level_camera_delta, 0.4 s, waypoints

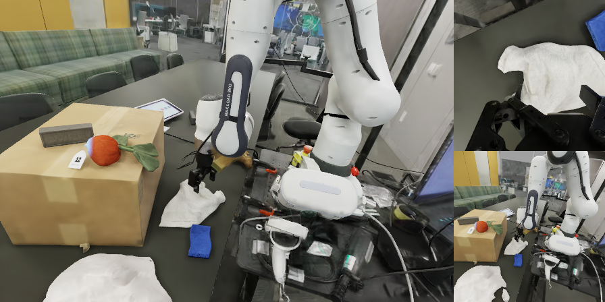R -2 555 646, 3 100 1, -58 2 -82, 84. Camera 651, 8 52 85, 99 -15 0

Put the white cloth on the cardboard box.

R498590504499495503501
